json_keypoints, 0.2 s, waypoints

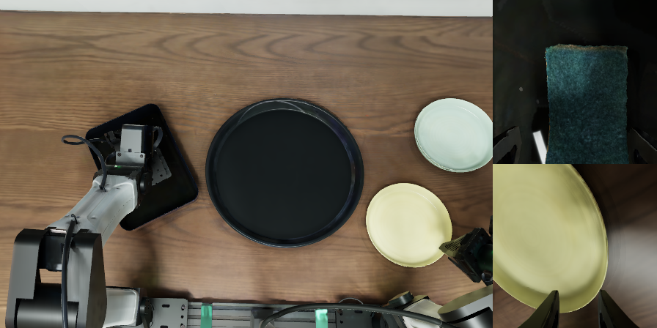R 139 -378 68, 24 33 -91, -62 -67 -41, 26. L 311 278 36, 38 22 -90, 46 -89 -2, 70. Camera 31 22 915, 32 2 -95, 3 -100 -1
{"right": {"points": [110.6, -417.6, 177.2, 153.7, -362.7, 76.9, 125.2, -393.5, 58.3]}, "left": {"points": [264.6, 252.0, 143.6, 331.1, 238.4, 35.0, 290.1, 318.1, 36.9]}}

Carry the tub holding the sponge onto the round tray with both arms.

{"right": {"points": [120.0, -412.6, 218.7, 163.5, -361.9, 116.3, 135.4, -393.8, 98.9]}, "left": {"points": [269.9, 252.8, 201.6, 341.1, 238.2, 95.9, 300.0, 318.8, 95.9]}}
